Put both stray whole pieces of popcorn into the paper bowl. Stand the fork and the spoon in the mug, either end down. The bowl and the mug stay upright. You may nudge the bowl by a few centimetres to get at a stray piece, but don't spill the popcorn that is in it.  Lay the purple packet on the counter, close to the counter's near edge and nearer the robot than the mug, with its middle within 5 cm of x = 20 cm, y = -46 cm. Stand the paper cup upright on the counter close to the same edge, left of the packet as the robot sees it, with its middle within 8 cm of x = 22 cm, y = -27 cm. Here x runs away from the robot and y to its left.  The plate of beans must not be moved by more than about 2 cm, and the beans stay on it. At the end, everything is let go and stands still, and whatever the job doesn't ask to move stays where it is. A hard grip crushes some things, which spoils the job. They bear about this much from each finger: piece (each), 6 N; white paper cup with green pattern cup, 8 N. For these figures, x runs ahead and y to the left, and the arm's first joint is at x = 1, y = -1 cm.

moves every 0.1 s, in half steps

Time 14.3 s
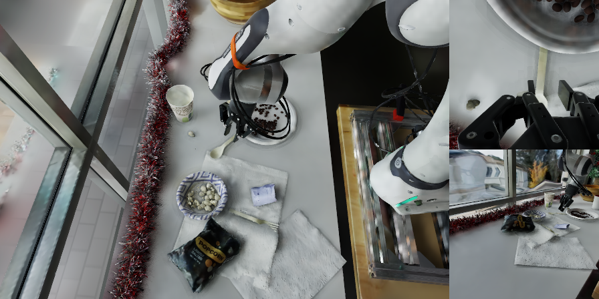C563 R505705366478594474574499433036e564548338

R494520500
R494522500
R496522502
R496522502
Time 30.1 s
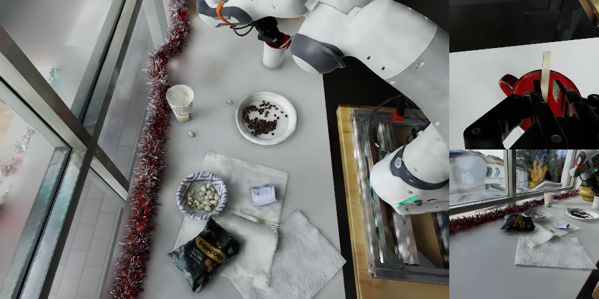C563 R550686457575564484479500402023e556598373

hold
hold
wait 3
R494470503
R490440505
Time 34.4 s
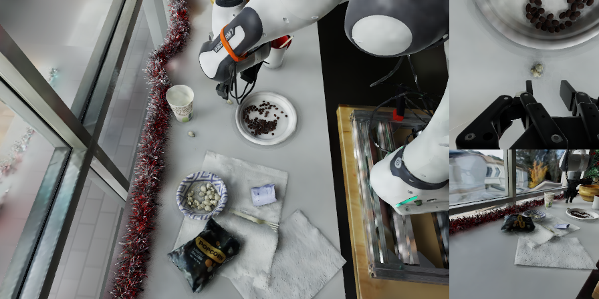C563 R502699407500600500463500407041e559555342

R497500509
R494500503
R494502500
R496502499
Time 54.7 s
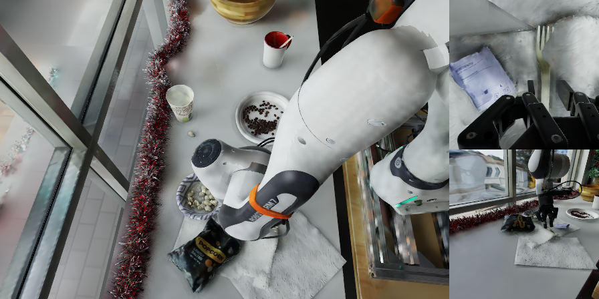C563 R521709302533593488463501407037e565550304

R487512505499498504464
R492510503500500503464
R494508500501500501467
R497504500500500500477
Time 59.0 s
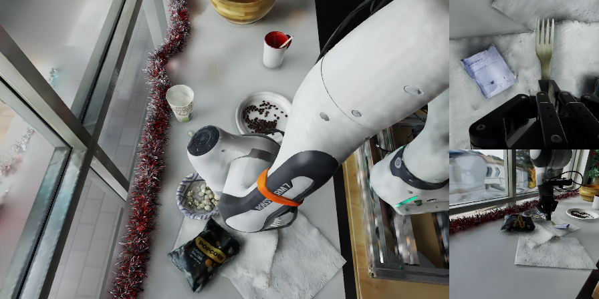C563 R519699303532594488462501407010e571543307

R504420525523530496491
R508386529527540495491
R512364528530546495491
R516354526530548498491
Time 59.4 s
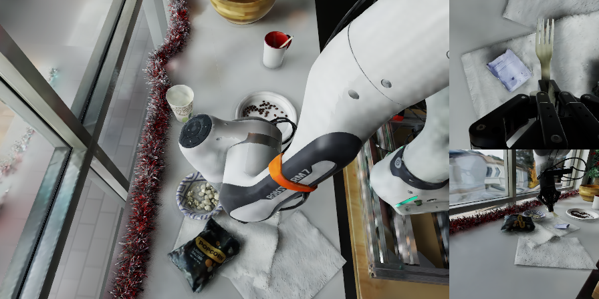C563 R518686309534594496447516416010e578538310

R522362532530550498491
R528372537530550498491
R534392548530550498491
R536408556531550496491
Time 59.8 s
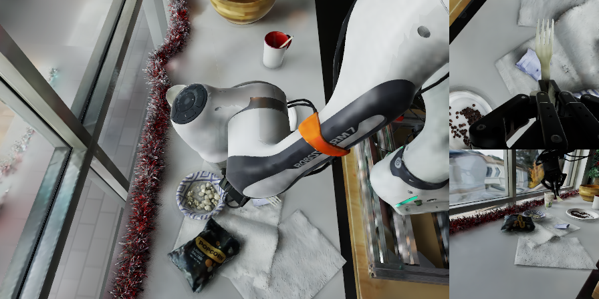C563 R519668317536593504430530435010e589531317

R536426564530548495491
R535440568528548496491
R526460549521536498491
R523472554520534499491
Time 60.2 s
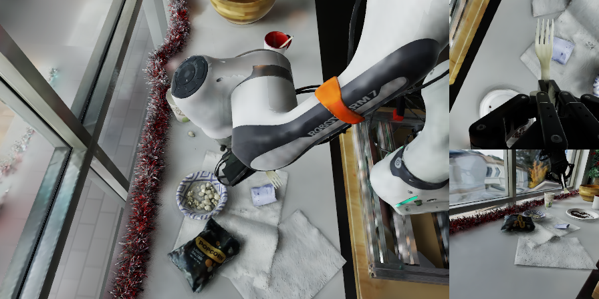C563 R523659328540591509419539456010e594529322

R523478563521534498491
R522482559518530498491
R522486567518532498491
R522488573518532498491
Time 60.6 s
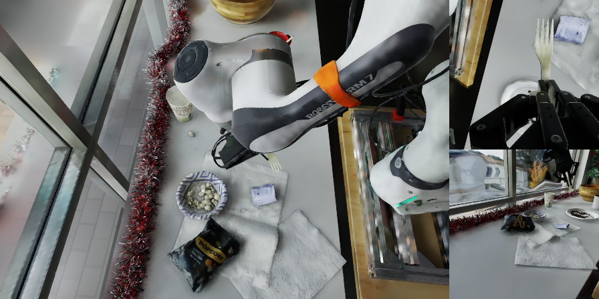C563 R526658338543589512415545473010e595528324

R520492569518532498491
R521494574521532498491
R521494580521534498491
R518496574521530498491
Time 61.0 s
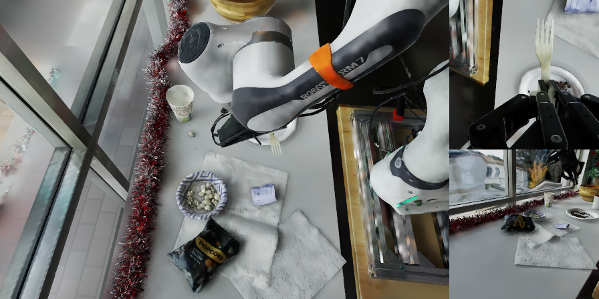C563 R529657351547587514413548492010e595528326

R517498579520532497491
R517500582523534496491
R514502576521532495491
R514504579524532495491
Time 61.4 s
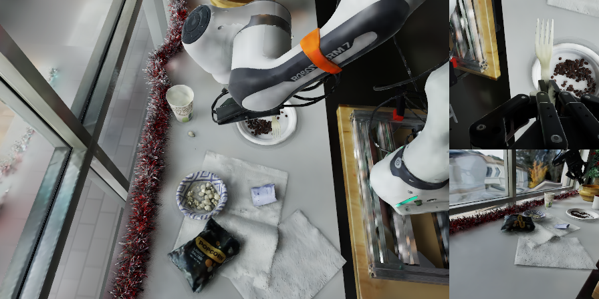C563 R532656363550585515414549511010e593529327

R514504582524532495491
R512502577522530494491
R512502580522532494491
R514502584524532495491
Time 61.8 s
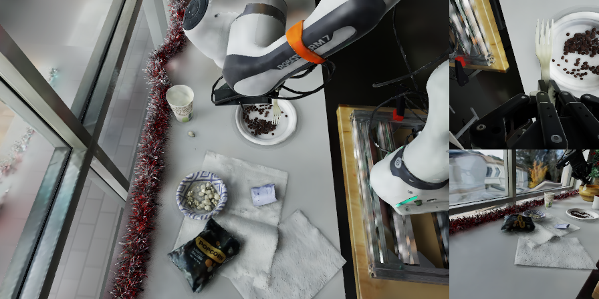C563 R535656376555582516418549530010e588531327

R511502579523530496491
R512502583524530495491
R513502586524532495491
R511502579522530494491
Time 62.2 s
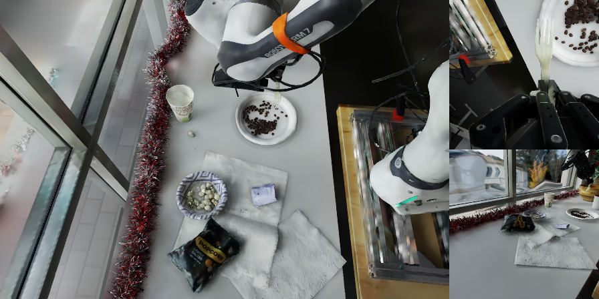C563 R538656388559579516425546548010e583534327

R511502582522532494491
R511502585524532495491
R508504576521530495491
R508504579521532495491
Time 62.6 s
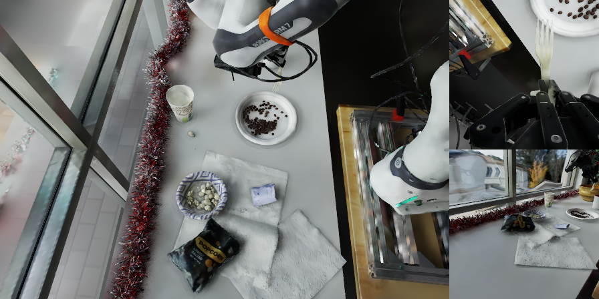C563 R542655402564575516435542564010e576537328

R507506580523536496491
R504506572520534497491
R504508578521534498491
R504508581523534496491
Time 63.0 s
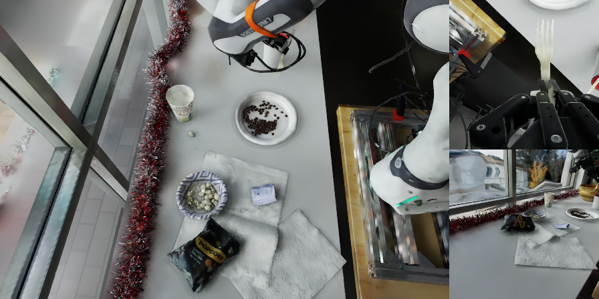C563 R545655414568572514447535577010e569543331

R504508575520532497491
R502508579520534497491
R502508582521536498491
R501508578521532498491
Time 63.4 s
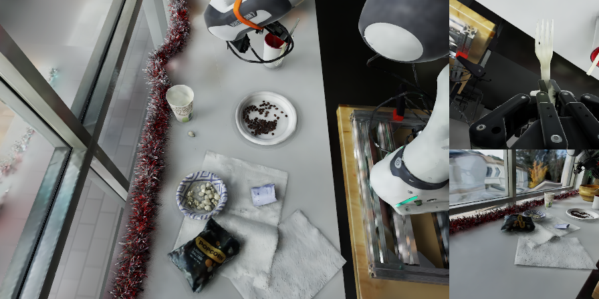C563 R548655426572569510461527588010e562550335

R501510581521532498491
R501512583523534496491
R498512578521532498491
R498514584521532498491
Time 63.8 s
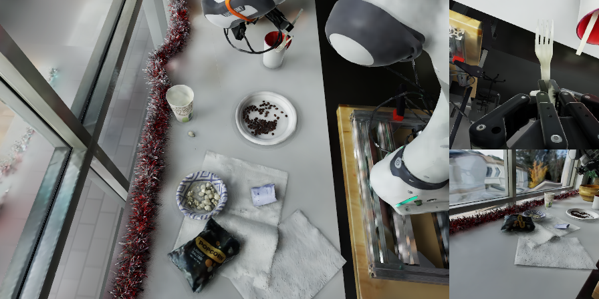C563 R551655438575566506476517596010e556558341

R500518588521534498491
R498518581521532498491
R495534581521530498491
R494548579521530498491
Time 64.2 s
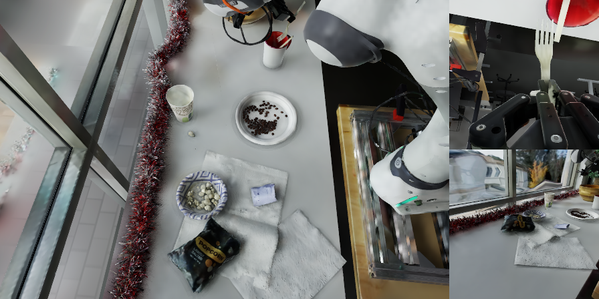C563 R554657450577564501492507599010e553568350

R489550564517524499491
R482570546511516500491
R475588529507510501491
R471574514503506503491
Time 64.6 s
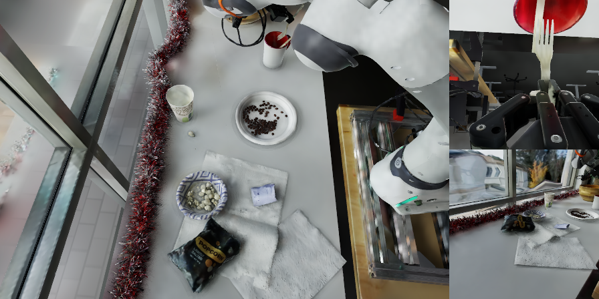C563 R555666457578562499501501600010e551579357

R470576505502504504491
R470572502500504506491
R472568501500504506491
R475556501500502508491
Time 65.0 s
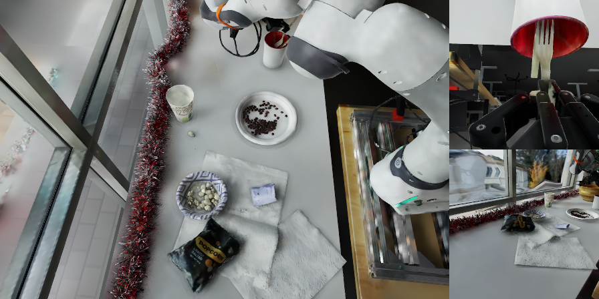C563 R553675457579561499502500600010e550586360

R476550502500502508491
R476544502500502508491
R477542504500502508491
R477540504500502508491
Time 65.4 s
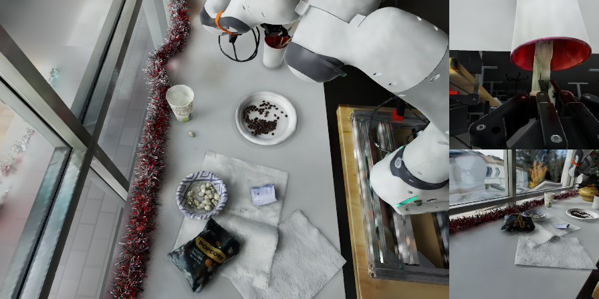C563 R553679457579561499502500600010e549589361

R477540504500500508491
R477538504499500510491
R479538502499502510491
R480538503499502510491
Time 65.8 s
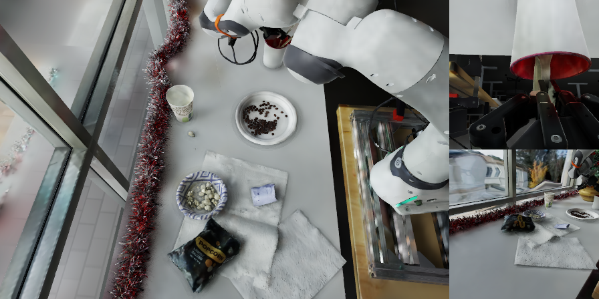C563 R552682457579561499502500600010e549592362

R482532502500502508491
R483528503500502508491
R482522502500502508491
R480518501500500511491
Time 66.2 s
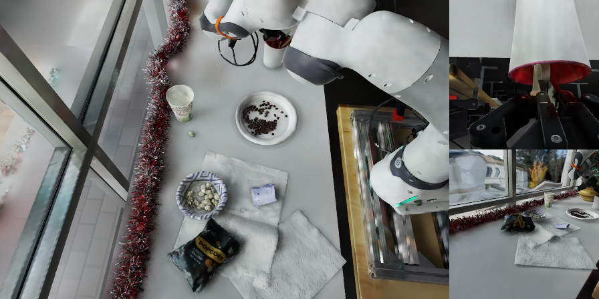C563 R552684458580560498502500600010e549593362

R480516501500500511514
R480516501500500511513
R484512499500502508513
R490508499
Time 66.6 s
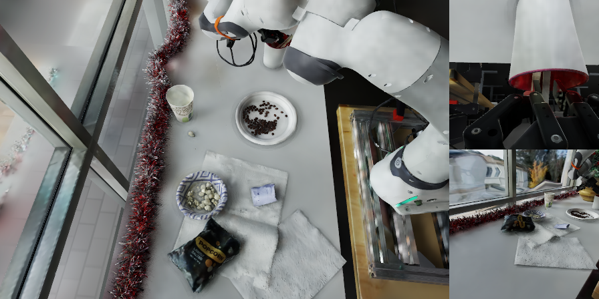C563 R551685458578563498502500600023e549593363

R494504500
hold
hold
hold
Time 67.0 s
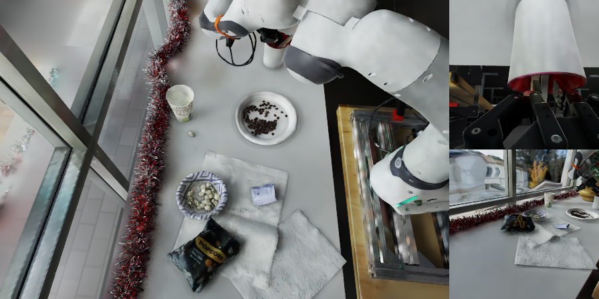C563 R550686458577564498503500600023e550592363

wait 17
R497468497
R491436497
R470420483498498514540
R452414469495494528540
R443442452493492540540
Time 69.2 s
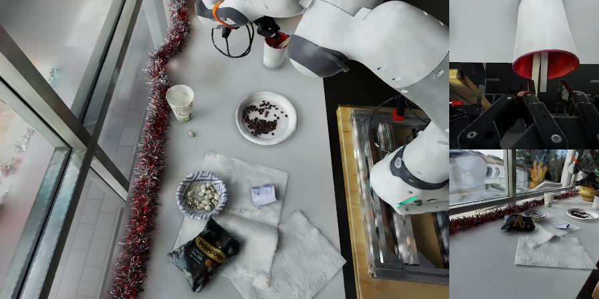C563 R545677457572570498503500600040e551585361

R439474437492490550540
R443504430490490554540
R445520427489490556535
R448526427489490556525
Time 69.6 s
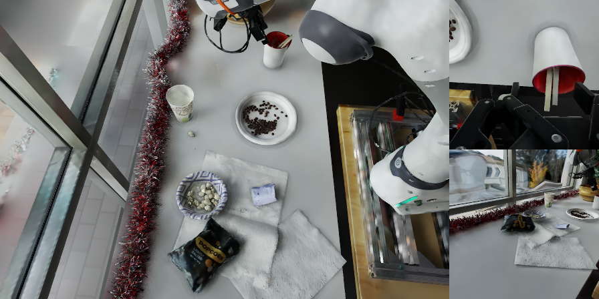C563 R534677449552586497500503600076e553570354

R448524429490490557517
R447520431490490557507
R448516432492490558500
R447512434492490558500
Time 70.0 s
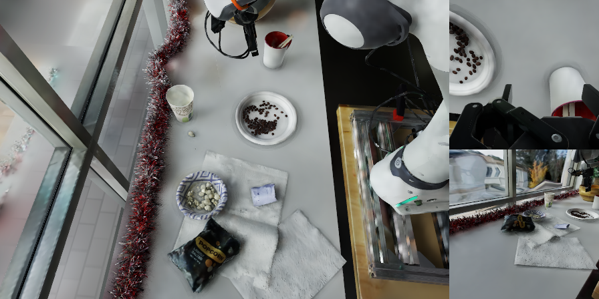C563 R524681439526596495495507600088e559560351

R450512436492492558500
R450512439492492558500
R453512445493492557500
R455512449495492558500
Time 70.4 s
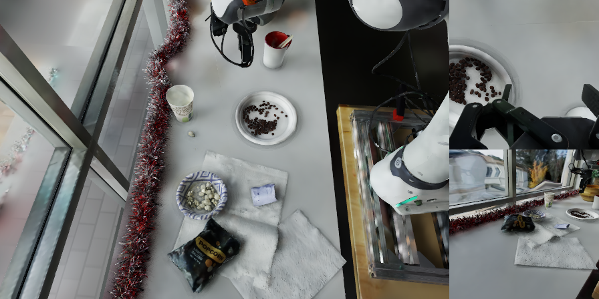C563 R514684428498599490490510599088e565552350

R456510453496492557500
R458512455496492557500
R461512457497492555500
R461514460499494554500
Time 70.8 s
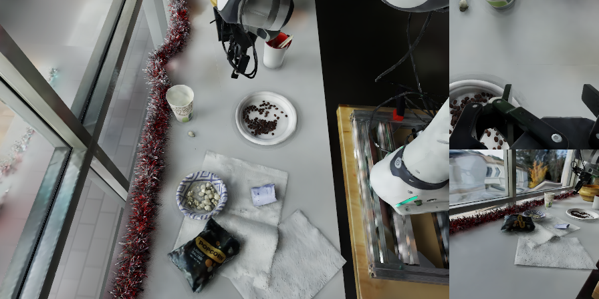C563 R504686418469594485484510598088e570548353

R461516463497494552500
R461518463499494551500
R461522466500494552500
R459524467500494552500
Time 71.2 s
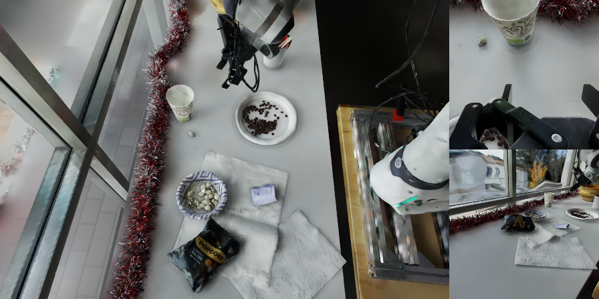C563 R494687409444581481479508597088e573548357

R458528466497494552500
R458534469497496550500
R462538476499496545500
R474540487500498535500
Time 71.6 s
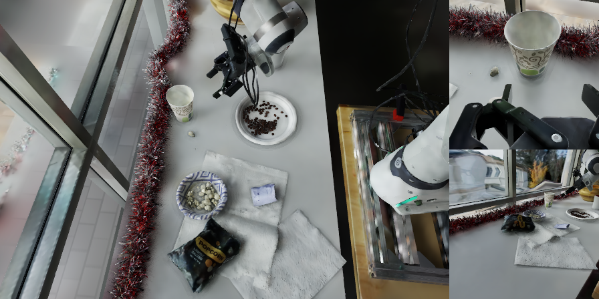C563 R486688401426563476474505596088e573551361

R480540492501498531500
R483536501501500525500
R485534505501500523500
R489534509502502518500
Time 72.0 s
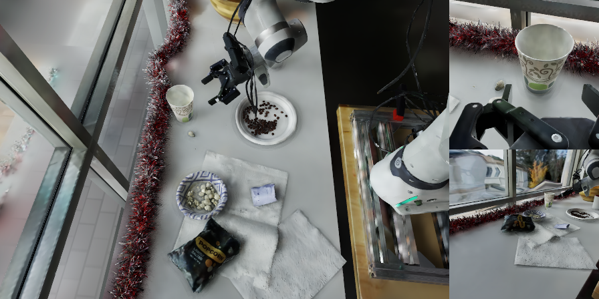C563 R482689396419552474471503596088e572554365

R492534514502502516500
R493536516502502513500
R495536517502502513500
R493536519502502513500
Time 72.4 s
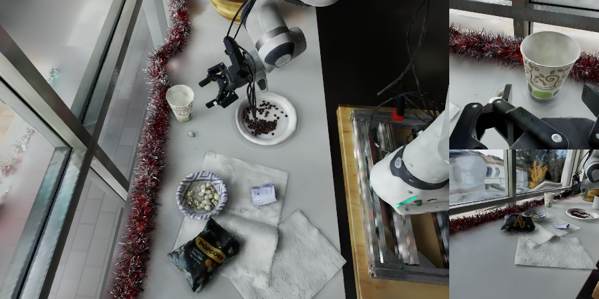C563 R480689394415546472470502595088e572556366

R495538520503504511500
R499538524503504508500
R502536527503504503500
R505534530
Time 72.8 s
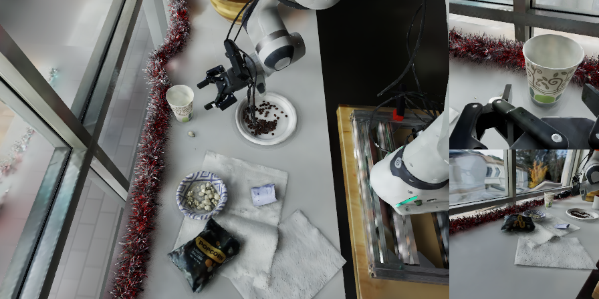C563 R479689393414542472470502595088e571558368

R507532531
R508532529
R509534528
R509532525
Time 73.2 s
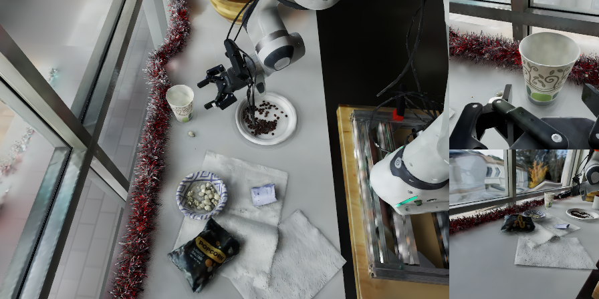C563 R479691394413542473471501596088e571559369

R506526520
R503516511
R499504504
R499496499
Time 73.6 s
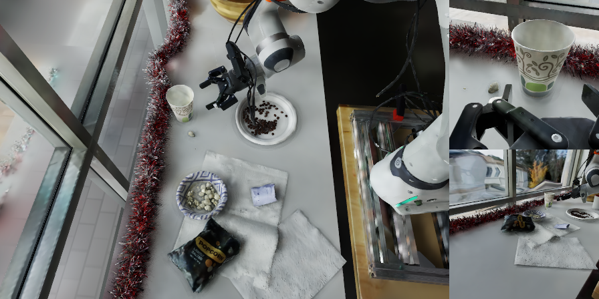C563 R480695397413543474472500596088e570561370

R498492496
R500492494
R501494496
R501494496
R501494496
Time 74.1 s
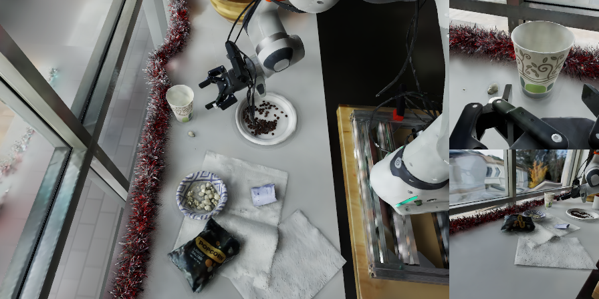C563 R479694397413543474472500596088e570561370

R501494496
R503494497
R504496498
R504496498
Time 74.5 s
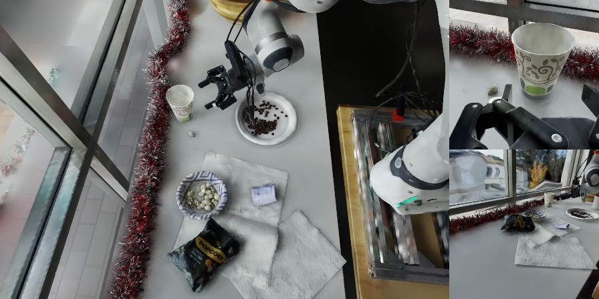C563 R479694397413543474471500596088e570561370

R506498497
R506500497
R504500496
hold
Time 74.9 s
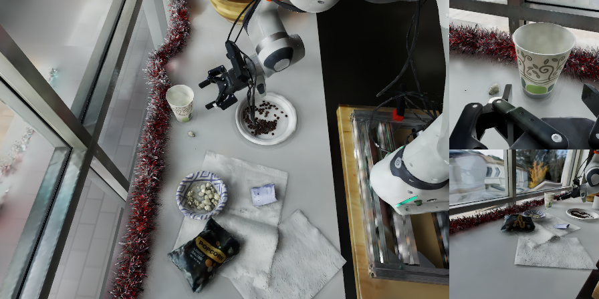C563 R479694396413543474471500596088e570561370

hold
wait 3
R486516498
R470534494
R459546491
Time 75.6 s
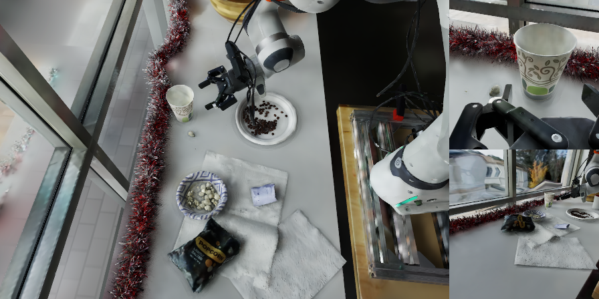C563 R479694395413542474472500596088e569561369

R449558490
R445558495
R445552497
R448542500
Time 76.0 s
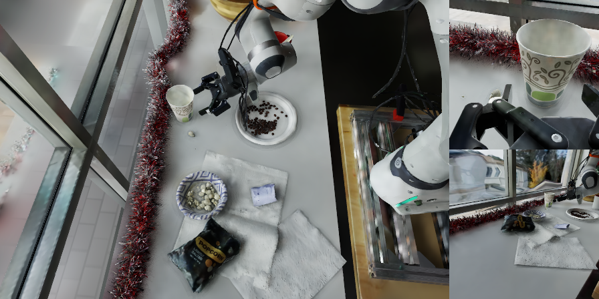C563 R474698393413542474472501596088e566565369

R449534502
R449530502
R449528502
R449528499
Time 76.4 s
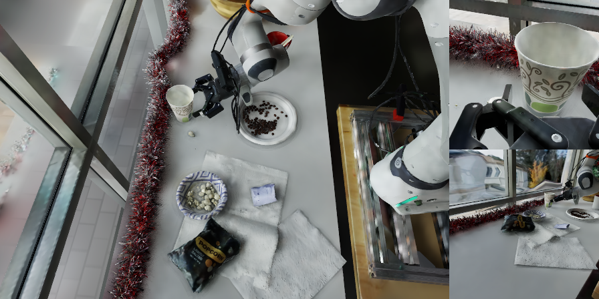C563 R468699392413542474471500596088e564567368

R449530499
R453530500
R458528501
R469528504
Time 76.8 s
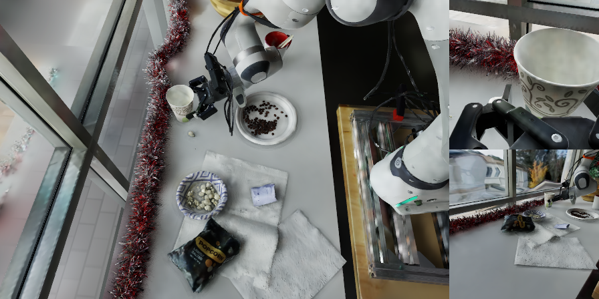C563 R463699390413542474471500596088e562569367

R476526508
R483524509
R486524509
R486524509500502500492
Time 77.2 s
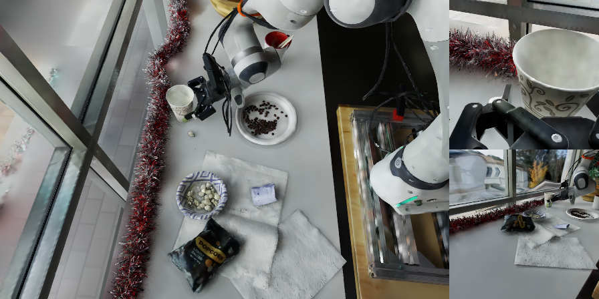C563 R462700390413542474471500596087e561570367

R486524509500502500492
R487520507500502500494
R492516506
R496508504
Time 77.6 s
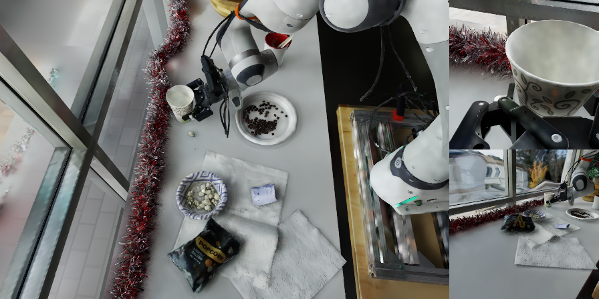C563 R460703390413543474472500596079e560572368

R499500504
R502494504
R503494503
R504494501
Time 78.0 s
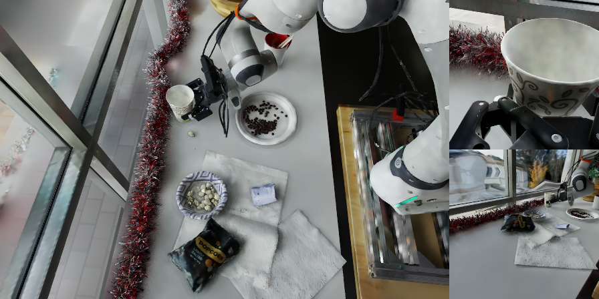C563 R460703391413542475472500596079e560573369

R504496498
R501470496
R500444494
R500418494
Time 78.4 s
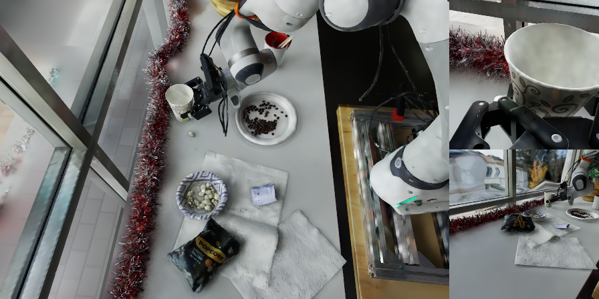C563 R459701392413542475472500596079e561572368

R505402494
R512422490
R519448485
R523474481497496494500
